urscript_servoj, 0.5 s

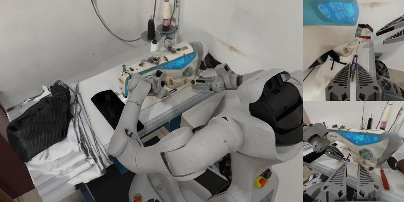R joints -111 -27 30 -147 33 -49 17, 453 -264 120, 81 30 -50, 35 -94 -1, 46. L joints 30 22 50 -93 -14 51 -44, 544 -145 50, 18 -68 -71, -97 -24 -1, 20. Camera -185 477 1000, 56 -39 -73, -58 -81 -1
servoj([-1.9437, -0.4680, 0.5150, -2.5699, 0.5691, -0.8592, 0.2938]) # right
rq_move(158) # right
servoj([0.5194, 0.3815, 0.8774, -1.6283, -0.2378, 0.8892, -0.7704]) # left
rq_move(212) # left

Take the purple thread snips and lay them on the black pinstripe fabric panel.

servoj([-1.8742, -0.6106, 0.5238, -2.4860, 0.5893, -0.8435, 0.4551]) # right
servoj([0.4906, 0.5103, 0.8593, -1.8298, -0.2560, 1.0205, -0.8463]) # left
rq_move(255) # left
